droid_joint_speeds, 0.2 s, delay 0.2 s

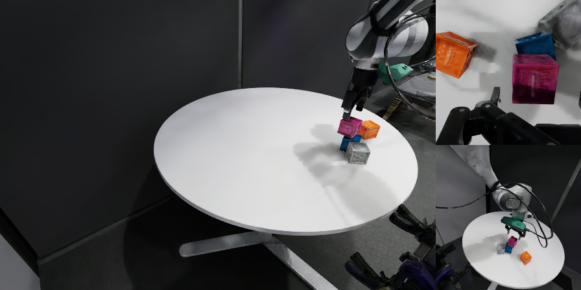R joints -15 30 -11 -112 9 141 -34, 559 -270 128, 0 0 -100, -6 100 0, 88. Camera 203 537 533, 69 -46 -56, -58 -82 -4

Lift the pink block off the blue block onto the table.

[-0.02, 0.09, 0.02, 0.01, 0.02, 0.08, -0.02, 0.00]
